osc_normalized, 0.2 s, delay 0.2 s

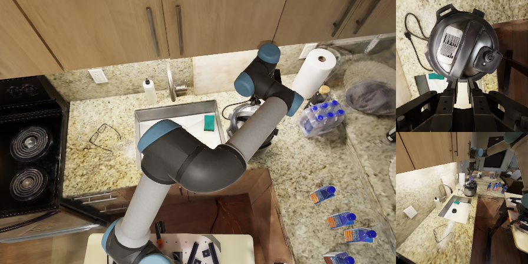R 663 -377 570, 0 0 -100, -100 3 0, 16. Camera 39 -131 1501, 45 0 -89, -1 -100 0

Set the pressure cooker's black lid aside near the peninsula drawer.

[-0.013, -0.103, -0.237, -0.002, -0.001, -0.211, 0.63]
